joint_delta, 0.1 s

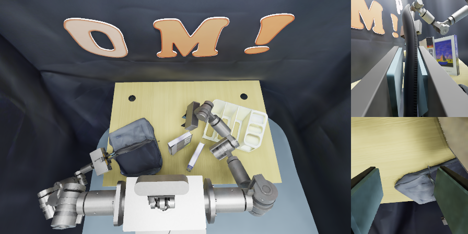R joints 155 -101 49 70 50 -102 -24, 452 -106 232, 6 39 -92, -99 15 0, 49. L joints -76 -45 143 -68 0 -86 -5, 267 330 172, 35 -89 31, -91 -40 -14, 10. Camera 16 -41 1334, 39 -1 -92, -2 -100 0

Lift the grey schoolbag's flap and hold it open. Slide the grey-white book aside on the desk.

R509528538562566461426517 L500500500500500500500494
